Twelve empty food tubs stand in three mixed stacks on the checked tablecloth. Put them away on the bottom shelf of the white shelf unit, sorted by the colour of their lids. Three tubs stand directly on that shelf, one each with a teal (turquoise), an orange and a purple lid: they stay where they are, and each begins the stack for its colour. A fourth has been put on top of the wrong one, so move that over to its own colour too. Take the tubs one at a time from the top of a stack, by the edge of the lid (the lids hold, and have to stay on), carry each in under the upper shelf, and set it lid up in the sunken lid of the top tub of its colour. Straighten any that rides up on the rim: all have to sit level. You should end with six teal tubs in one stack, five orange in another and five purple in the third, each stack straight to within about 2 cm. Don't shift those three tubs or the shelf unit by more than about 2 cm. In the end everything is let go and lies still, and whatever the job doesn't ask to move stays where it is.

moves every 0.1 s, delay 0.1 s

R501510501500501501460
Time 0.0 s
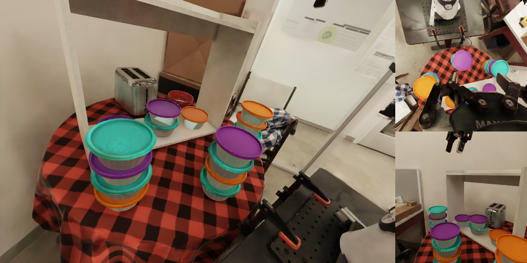C534 R549484355494594468412480458087e613414273

R503520502500502503460
R505540503501504508460
R508556504501506512469
R512569502501509519480
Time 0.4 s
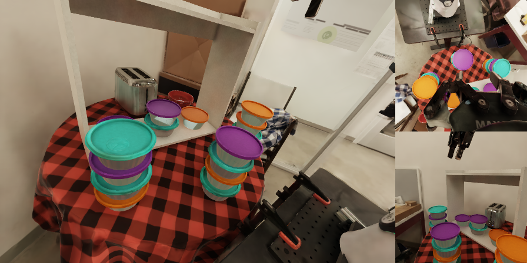C534 R549490356491594468411478460059e613414273

R515575498501511523490
R518575494502514526500
R519572490502515528500
R520569486503516528500
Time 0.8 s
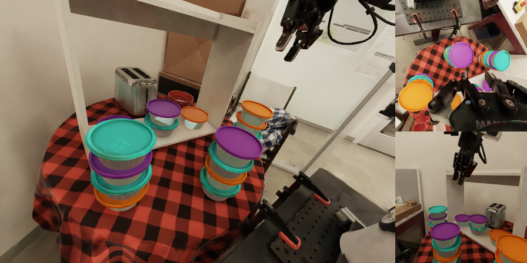C534 R553512359470590470413461469043e616415273

R521567484504517527500
R523565482504517525500
R524563481504516523500
R522555482504513519500
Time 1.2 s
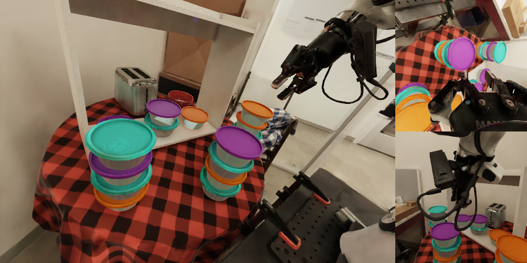C534 R559533355443579478422439483043e620415272

R520550485503511515500
R516542489503508510500
R513536493502506507500
R511531495502504504500
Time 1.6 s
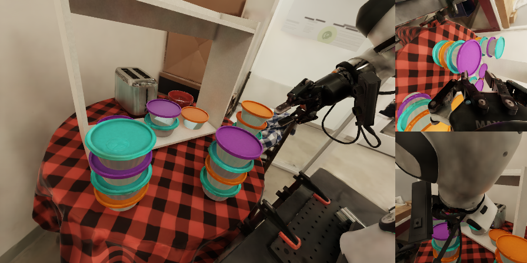C534 R566547350429569487432427490043e622416277

R510527496502503503500
R507519498
R504512500
R501506501
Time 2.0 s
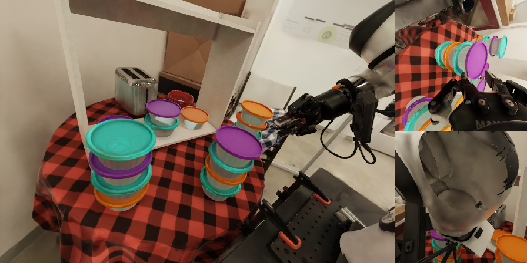C534 R569554348426567489434425492043e619415283

R499502502
R499500503
R500500503
R500500503
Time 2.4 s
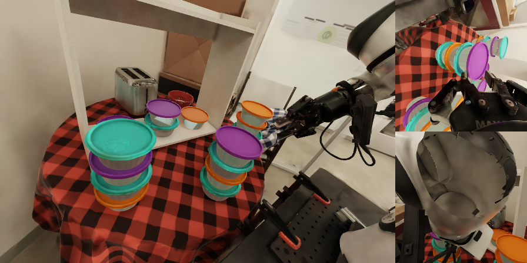C534 R569555348426566489434425492043e618415285

R500500502
hold
hold
hold
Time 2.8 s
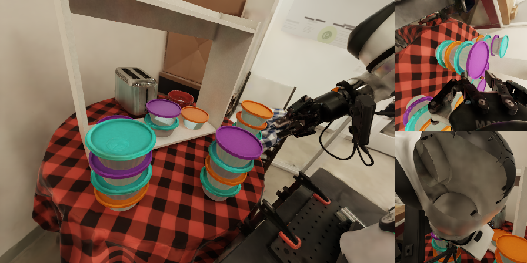C534 R569555349426566490434425491043e618415285

hold
R496509498
R492518497
R485530495
R483538493
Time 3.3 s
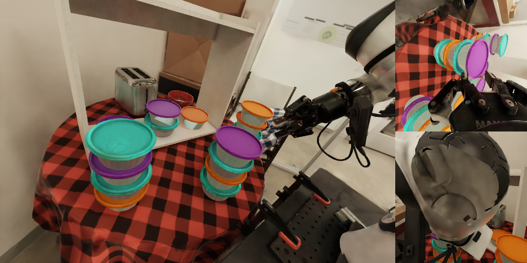C534 R566556349425565492435424491043e616415287

R486535494498497497500
R489531497498497497500
R488524500498497498500
R489516502
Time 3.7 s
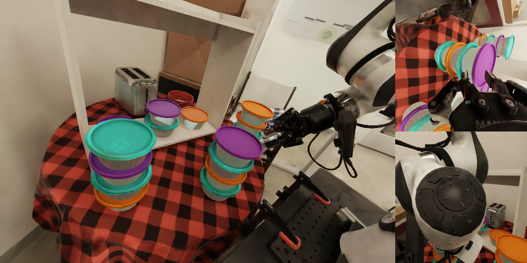C534 R563565346426567492434425491043e607416297

R490510501
R492505501
R493501502
R494499501
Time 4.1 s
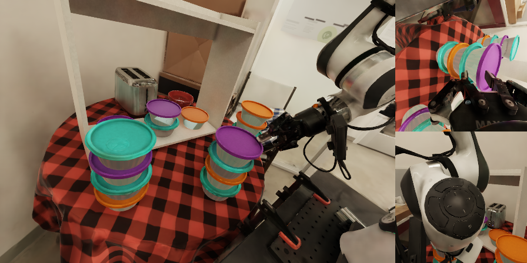C534 R561569346427568491433427491043e602418301

R494499501
R494499501
R494499500
R495499501
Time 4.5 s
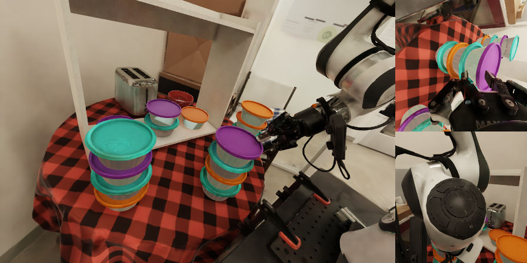C534 R561568347427567490433426491043e602418301

R498500501
R500500501500500501460
R501500501500501500460
R502499500500501500460
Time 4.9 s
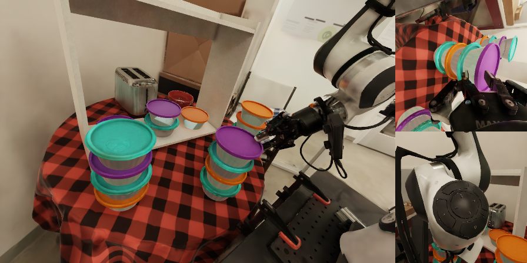C534 R559569347426567489434425491036e601418302

R501499500500500500469
R501499500500500500479
R500499499500500500489
R500499499500500500489
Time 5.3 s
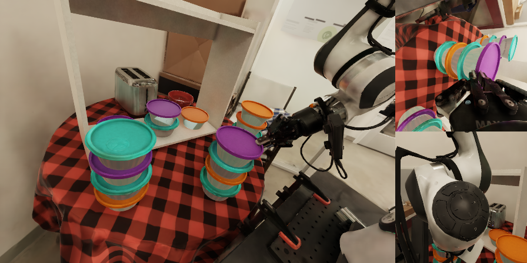C534 R560569347426567489434425491010e601418302

R500499499500500500489
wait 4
R500494499
R500488499
R500480499
R501472499
R500475499
R500479498
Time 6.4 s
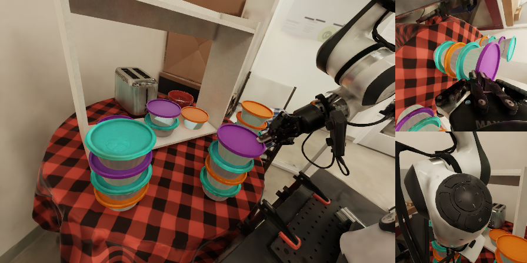C534 R560566347427567488434426490010e604417300

R500486497
R501492496
R501496496
R501497496
